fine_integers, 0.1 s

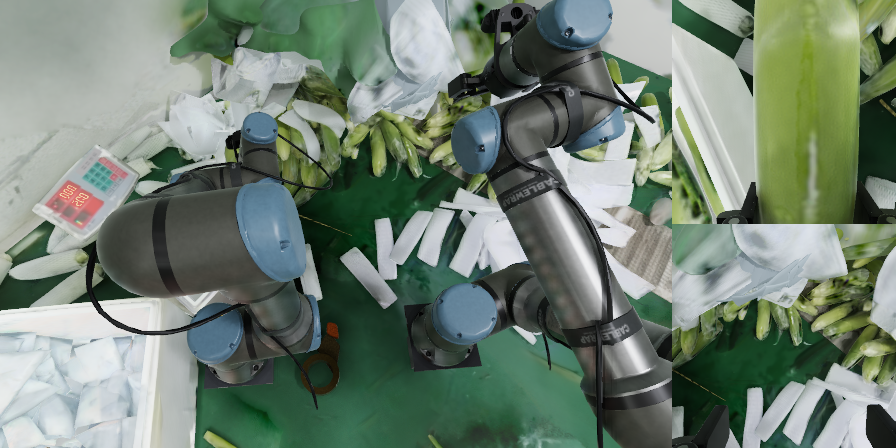R 376 -304 680, 49 1 -87, 2 -100 0, 88. L 416 224 327, 13 27 -95, 35 -91 -22, 59. Camera -195 13 1270, 46 -2 -89, -7 -100 -1
37599,-30430,67992,-30338,-256,-7932,8756,41575,22360,32742,-28370,-4890,-2530,5879

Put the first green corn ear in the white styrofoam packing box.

37601,-30428,67992,-30339,-257,-7932,8760,39245,23667,36451,-28770,-5750,-2441,1904
